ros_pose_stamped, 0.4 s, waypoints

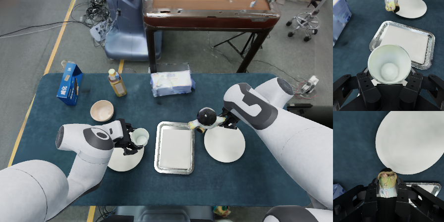R 548 -271 123, -1 34 -94, -100 -1 1, 30. L 442 110 128, 21 -58 -78, -94 -34 0, 68. Camera 247 -24 905, 40 2 -92, 4 -100 0
right_pose: {position: {x: 0.5477, y: -0.2707, z: 0.1226}, orientation: {x: -0.700, y: 0.694, z: 0.124, w: 0.116}}
right_gripper: {position: 0.0302}
left_pose: {position: {x: 0.4420, y: 0.1102, z: 0.1284}, orientation: {x: 0.775, y: -0.541, z: 0.268, w: 0.189}}
left_gripper: {position: 0.0675}

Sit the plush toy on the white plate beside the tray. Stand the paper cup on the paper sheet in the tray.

right_pose: {position: {x: 0.4910, y: -0.3530, z: 0.1194}, orientation: {x: -0.700, y: 0.693, z: 0.125, w: 0.118}}
right_gripper: {position: 0.0002}
left_pose: {position: {x: 0.3977, y: -0.0014, z: 0.1200}, orientation: {x: 0.660, y: -0.676, z: 0.226, w: 0.237}}
left_gripper: {position: 0.0680}
